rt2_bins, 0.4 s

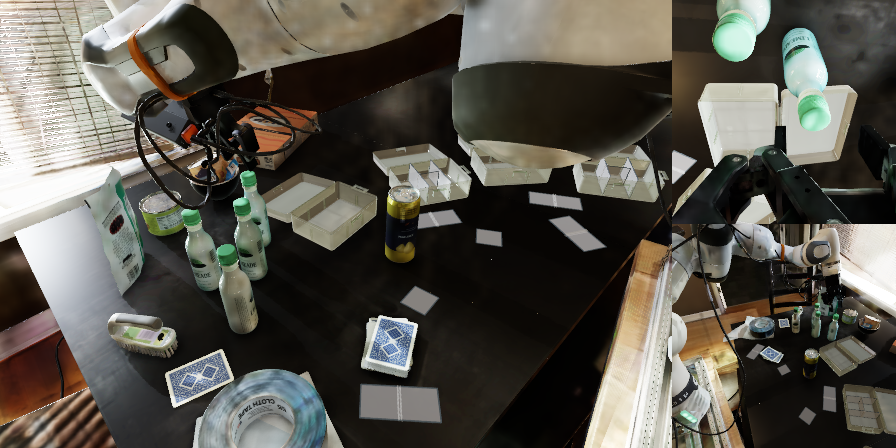R 735 73 198, 3 -35 -93, 100 -1 3, 56. Camera 195 495 546, 49 -63 -60, -80 -60 -3

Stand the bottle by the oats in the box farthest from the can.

0 128 129 128 128 128 128 91
